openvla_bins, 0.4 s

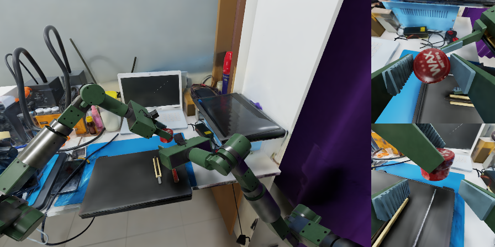R -54 81 661, -48 -6 88, 85 -28 44, 80. L -79 30 672, 70 41 59, 37 50 -78, 56. Base. Head -12 33. Camera 510, -1 -84 -54

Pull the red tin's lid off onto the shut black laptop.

123 123 137 128 128 128 237 128 128 128 128 128 128 45 128 128 128 128 128
